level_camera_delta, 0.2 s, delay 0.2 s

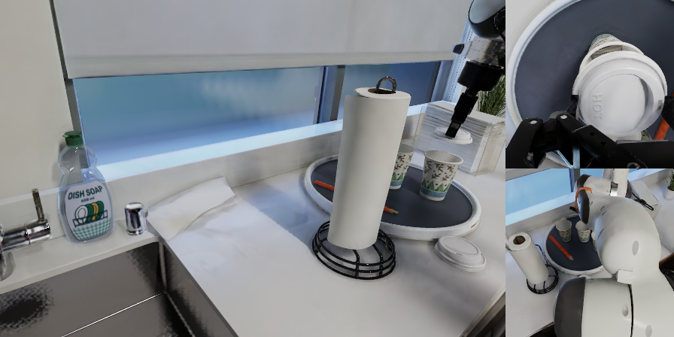R 505 217 763, -12 99 8, -58 0 -82, 77. Camera 416, 2 41 91, 100 -5 0

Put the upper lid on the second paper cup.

R497500499500501500488
